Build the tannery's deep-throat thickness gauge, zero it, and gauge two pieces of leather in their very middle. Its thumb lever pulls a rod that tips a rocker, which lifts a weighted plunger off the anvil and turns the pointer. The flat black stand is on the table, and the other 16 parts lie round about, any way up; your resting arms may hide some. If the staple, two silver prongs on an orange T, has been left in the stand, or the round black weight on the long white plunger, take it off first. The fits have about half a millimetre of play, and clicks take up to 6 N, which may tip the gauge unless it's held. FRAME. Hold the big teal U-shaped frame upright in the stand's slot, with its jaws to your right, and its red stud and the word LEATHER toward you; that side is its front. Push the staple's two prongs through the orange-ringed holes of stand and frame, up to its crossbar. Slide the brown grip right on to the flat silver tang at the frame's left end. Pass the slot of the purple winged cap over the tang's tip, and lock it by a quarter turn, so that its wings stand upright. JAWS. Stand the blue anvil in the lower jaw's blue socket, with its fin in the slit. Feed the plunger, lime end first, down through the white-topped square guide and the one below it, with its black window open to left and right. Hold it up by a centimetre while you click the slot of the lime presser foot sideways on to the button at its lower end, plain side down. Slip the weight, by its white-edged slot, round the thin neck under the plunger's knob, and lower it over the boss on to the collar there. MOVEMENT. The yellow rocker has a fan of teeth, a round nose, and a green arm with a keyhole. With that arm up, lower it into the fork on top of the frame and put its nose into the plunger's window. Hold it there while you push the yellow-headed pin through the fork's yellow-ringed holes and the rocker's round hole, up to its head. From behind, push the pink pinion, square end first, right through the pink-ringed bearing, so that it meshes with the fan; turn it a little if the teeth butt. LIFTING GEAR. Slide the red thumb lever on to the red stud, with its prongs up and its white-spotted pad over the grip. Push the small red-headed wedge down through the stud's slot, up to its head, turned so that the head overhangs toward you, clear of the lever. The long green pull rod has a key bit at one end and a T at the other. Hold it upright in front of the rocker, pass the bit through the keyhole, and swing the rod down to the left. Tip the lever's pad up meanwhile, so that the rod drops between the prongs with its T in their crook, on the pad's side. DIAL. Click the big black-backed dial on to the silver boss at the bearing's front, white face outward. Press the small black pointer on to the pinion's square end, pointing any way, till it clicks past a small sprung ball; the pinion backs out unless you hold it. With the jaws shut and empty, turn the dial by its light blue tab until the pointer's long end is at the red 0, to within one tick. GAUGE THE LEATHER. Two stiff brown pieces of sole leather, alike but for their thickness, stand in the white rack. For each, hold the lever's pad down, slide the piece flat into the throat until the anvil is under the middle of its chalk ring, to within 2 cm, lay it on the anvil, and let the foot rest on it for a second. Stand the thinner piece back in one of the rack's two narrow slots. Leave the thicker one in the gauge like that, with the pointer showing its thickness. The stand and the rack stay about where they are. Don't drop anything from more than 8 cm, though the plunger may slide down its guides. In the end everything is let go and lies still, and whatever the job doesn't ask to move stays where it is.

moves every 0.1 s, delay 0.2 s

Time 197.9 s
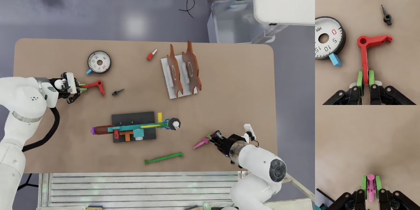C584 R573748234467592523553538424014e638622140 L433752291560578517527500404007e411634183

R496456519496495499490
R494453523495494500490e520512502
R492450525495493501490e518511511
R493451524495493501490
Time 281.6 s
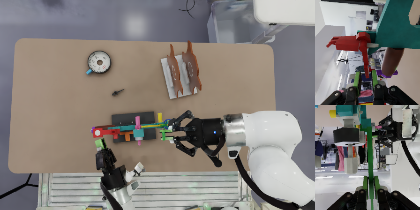C584 R512667241407536492508500400009e653637161 L459706237467505594518598501018e419618117

R498501505 L494503520500500500500
R499501506 L498498510501501504495
R499500508 L499497502500501507495
R498500509 L500494498499500510500
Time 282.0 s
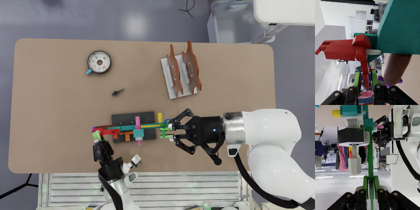C584 R512667243407536493508500400009e653637162 L457706244467504594516599501017e419618122

R498500509 L500491499499500513500
R499500506 L500489500499499516500
R499500503 L501489500499499518500
L501493501500500510500
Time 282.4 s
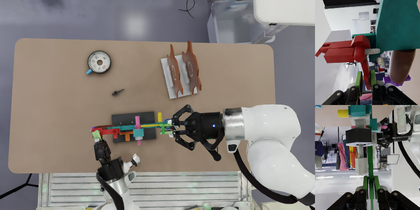C584 R512667246407536492508500400009e652637164 L457703244467500594500600500013e420618122

L501495501499500508500
L500494501499500511500
L500492500500500512500
L502493500500500511500
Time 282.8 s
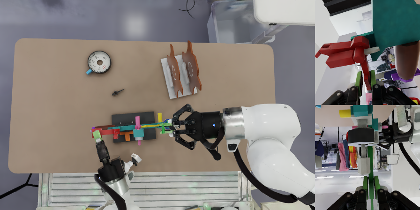C584 R512667246407536492508500400009e652637164 L457700244467495594480598498013e420618121

L502493501499500511500
L501495501499500508500
L501497501499500505500
L501498500499500505500
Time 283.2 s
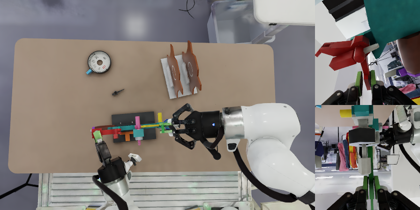C584 R511667246407536492508500400009e651637164 L458697244469491595465594498013e420618121

L501498501500500503500
hold
hold
hold
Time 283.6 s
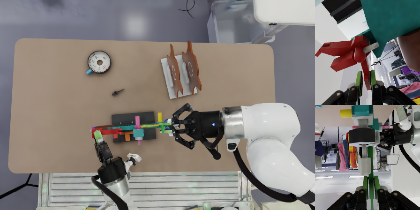C584 R511667246407536492508500400009e651637164 L458696244469490595461592497013e420618120

hold
R498500500500500497491
R495501500501500494491
R491502499501500489491
R489503499501500487491
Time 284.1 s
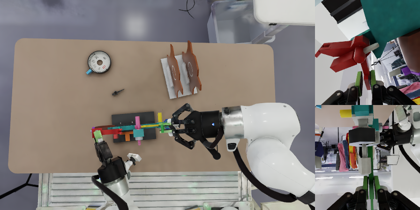C584 R511667246408539492509500400009e648635163 L458696244469490595461592497013e421618120

R488504499501500484491
R487506499501500483491
R486507499501500482491
R487508500501500482491
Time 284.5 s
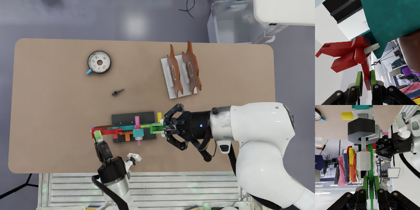C584 R505669246419558493509500400009e635626160 L458696244469490595461592497013e421618120

R489510500501500481491
R489511500501501481491
R490511500501501482491e458492496
R491512500501500482491e455494494
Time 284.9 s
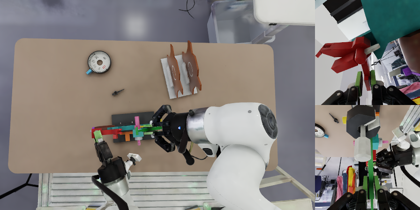C584 R499673245437578494509500400009e617619157 L458696244469490595461592497013e421618120

R493513501501500482491
R493513501503502482491
R494507502501501489491
R496509502500500489491e512509535
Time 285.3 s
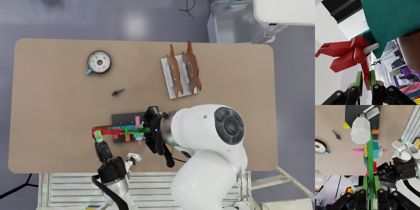C584 R495678244460592497509501400009e597617152 L458696244469490595461592497013e421618120

R499513504499500486491e543515569
R497511500501500481491e561516588
R495513500503501474490e548524592
R495514503503501477491e542525587
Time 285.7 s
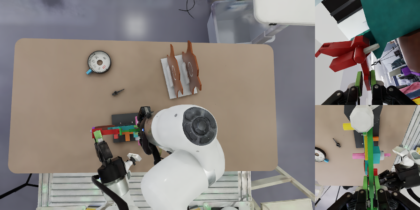C584 R494681244469595495510499401009e581619148 L458696244469490595461592497013e421618120

R496513504503502477491e540528592
R498512504502502479491e540530592
R499511504502502481491e538531590
R499505505502501489491e545526582
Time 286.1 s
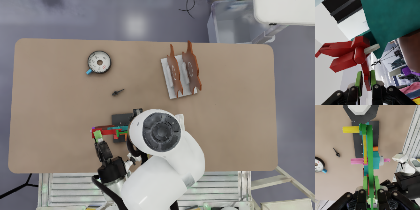C584 R492686243491600498510499401009e577622154 L458696244469490595461592497013e421618120

R502501503501501494491e551521575
R504502501501501493491e551521575
R502506502502501491491e545525577
R500505503502501493491e545525577
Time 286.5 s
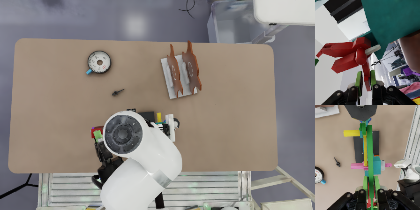C584 R491689244505600499510498400009e571626159 L458696244469490595461592497013e421618120

R502503503501501494491e547524576
R503501503501501496491e551521575
R501500503e553519574
R502498502e557516572
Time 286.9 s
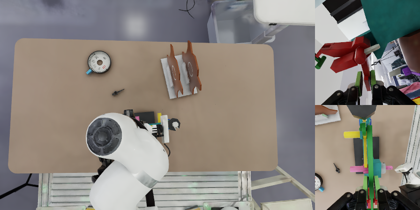C584 R491691244513599500509499400009e568628160 L458696244469490595461592497013e421618120

R503499502e558516572
R503499502e558516572
R503499502e558516572
R503499502e558516572
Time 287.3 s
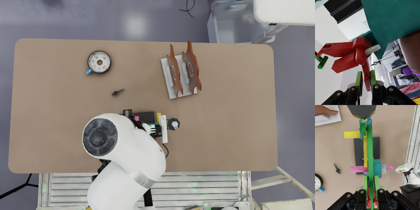C584 R491691244514599500509499400009e567629160 L458696244469490595461592497013e421618120

R502499501e557516572
Re557516572
Re557517572
Re556517572
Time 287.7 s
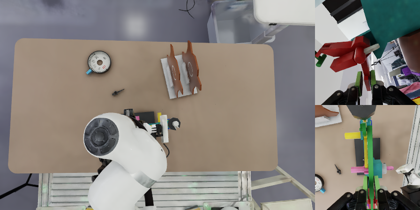C584 R491691245514599501509500400009e567628160 L458696244469490595461592497013e421618120

Re556517572
R500500500
R499501500502500499491
hold
R499502499501500498491
R500503500500500496491e486506495
R500504501500500495491e481509495
R497504500501499495491
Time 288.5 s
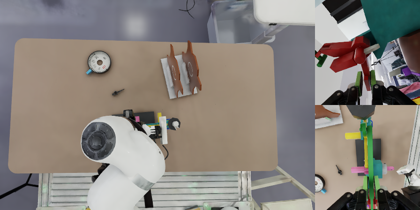C584 R492691245517599503508501400009e566629159 L458696244469490595461592497013e421618120

R500504501500500495491
R500502501
hold
hold
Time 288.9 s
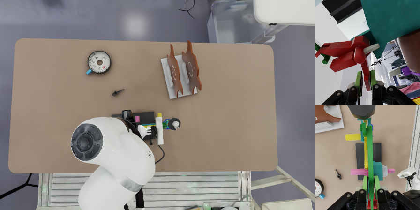C584 R491693244524597503509501400009e561631159 L458696244469490595461592497013e421618120

hold
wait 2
L499502499500499497500
L498503498501499494500
L498505498501499491500
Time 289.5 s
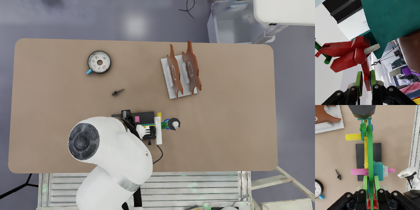C584 R491693244524597503509501400009e560632159 L458697244469490594463593497013e421618121

L498506499501499490500
Re493501492 L498506499500499492500
Re492502491 L498505500500500494500
R499500500500500500514 L499503500500500497511
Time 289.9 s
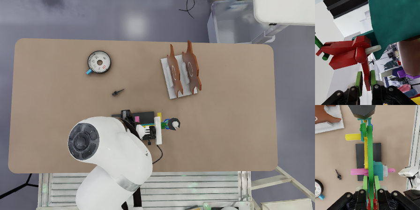C584 R491693245523597503509501400009e560632159 L457699244467493594475597498013e420618121

R501500501500500501511 L499501500500500499511
R500500500500499501511 L500500500500500500509
R498501496
R499502498
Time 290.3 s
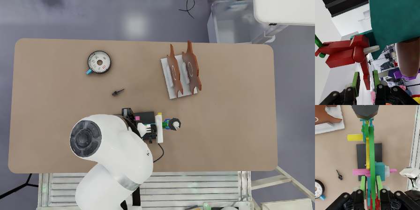C584 R491692245523597503509501400020e559633158 L457700244467494594478598498024e420618122

R501501502
hold
R499500498
hold
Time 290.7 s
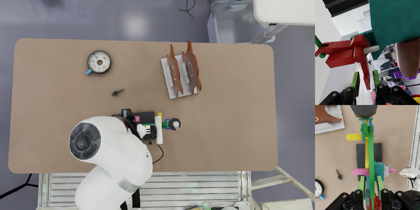C584 R491693245523597504509501400020e558632157 L457700244467494594478598498024e420618122

hold
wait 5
R498492500 L503500492
R496483500 L506500484
R495476499500498500500 L508497476498499498500
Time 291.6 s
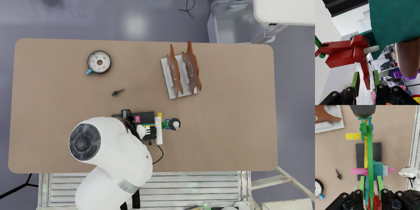C584 R491692245523597504509502400020e558632157 L457700243467495594478598498024e420618120

R495477499501496501500 L507494475496498496500
R497478499502492503500 L507487475491496493500
R500476498503488504500 L507483475488495491500
R502471496504486506509 L507478477488495491500
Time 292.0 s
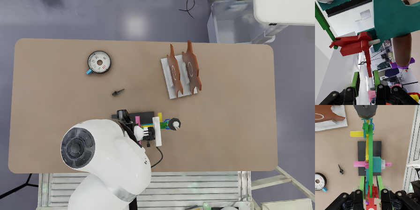C584 R489682244520598507516504401020e560631156 L461698233464502593483598491024e416620110

R502470495504485507509 L505479480489496492500
R503469494504484507506 L500486494490496493500
R504469495503484507500 L498487506491497494500
R503469495502484508500 L493493521490496493500
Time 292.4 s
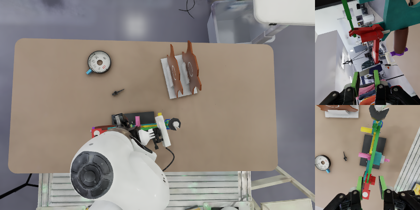C584 R489671242509599514534510406029e568625152 L464690226461519590495597477024e409622100

R503468495502484508500 L491497527488496491500
R503469495502484508500 L491499533487495490500
R503469495501484507500 L491501534487495490500
R502481498500490504500 L495501521491497494500
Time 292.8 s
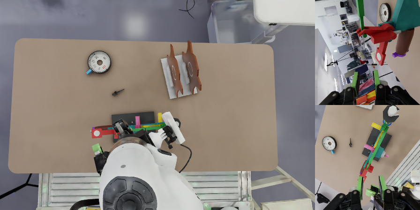C584 R491655240492598518556520419029e580619149 L460687236459540582511591461024e406620104

R504481501500491505500 L494502521491497494500
R504476502500487506500 L493503524489496492500
R506477501500490505500 L493502524490497493500
R511484505499492504500 L494503527490497493500
